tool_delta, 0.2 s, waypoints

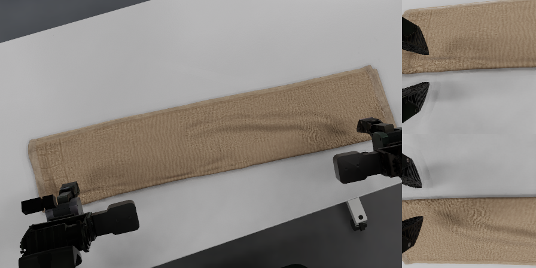R 340 1053 353, -10 90 43, -20 -44 88, 45. L -248 1055 221, -9 90 42, 20 43 -88, 44. Camera 1084, 0 94 33, 100 0 0

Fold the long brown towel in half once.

R499500507500500500499 L500499506500500500499
